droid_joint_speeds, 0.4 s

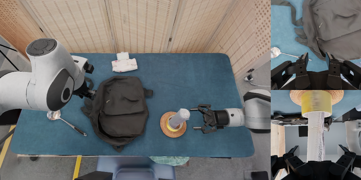R joints -35 30 3 -123 51 84 -23, 414 -262 146, -10 98 -16, -100 -10 0, 85. L joints 1 -20 -1 -141 0 120 -35, 429 249 291, 0 0 -100, -17 -99 0, 40. Camera 216 2 888, 41 5 -91, 10 -99 -1

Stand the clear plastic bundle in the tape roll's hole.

[-0.10, -0.13, -0.04, 0.13, -0.06, -0.24, 0.14, 0.01, 0.00, 0.00, 0.00, 0.00, 0.00, 0.00, 0.00, 0.53]
